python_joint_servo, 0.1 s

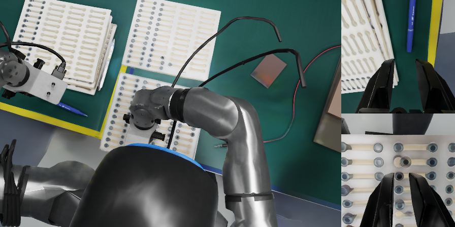R joints -106 2 113 20 28 -18 53, 120 83 13, -39 -1 -92, -5 100 1, 16. L joints -38 126 -55 -13 -16 -9 -56, 165 338 107, 0 10 -100, -99 11 1, 24. Camera 100 5 688, 16 5 -99, 28 -96 0
right.servo_j([-1.844, 0.033, 1.964, 0.352, 0.488, -0.319, 0.933])
right.gripper.move(0.016)
left.servo_j([-0.665, 2.205, -0.969, -0.227, -0.286, -0.157, -0.973])
left.gripper.move(0.024)

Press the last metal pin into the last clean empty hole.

right.servo_j([-1.842, 0.038, 1.967, 0.356, 0.489, -0.316, 0.944])
right.gripper.move(0.023)
